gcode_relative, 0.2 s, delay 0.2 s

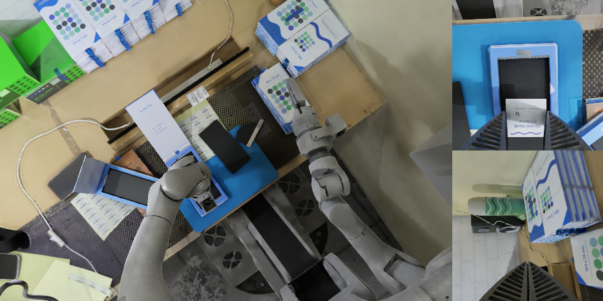R 571 -272 180, 88 -32 -35, -32 12 -94, 0. L 499 116 70, 4 0 -100, 4 100 0, 47. Camera 393 86 1403, 10 -7 -99, -57 -82 0

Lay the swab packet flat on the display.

T2 G91 G1 X14.8 Y22.5 Z0.0 A0.0 B-0.2 C-2.4 S45.2
